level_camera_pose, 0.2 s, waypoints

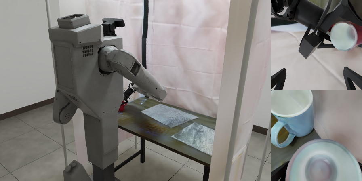R -141 806 1918, -70 69 -18, -26 0 97, 89. L -186 663 1901, 52 60 61, -37 80 -47, 89. Camera 885, 0 34 94, 100 0 0
R465701730430569482474500597089 L454666725552560561463580453089

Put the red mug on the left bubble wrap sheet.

R465701729430569482474500597087
